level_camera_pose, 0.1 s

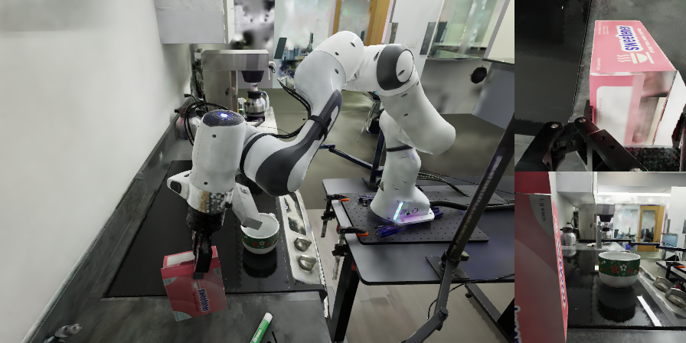R -136 489 431, -22 97 -7, 24 -1 -97, 66. Camera 670, 0 50 87, 100 0 0
R466622358478597493524499403066

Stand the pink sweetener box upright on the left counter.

R465624350473596500505501400026
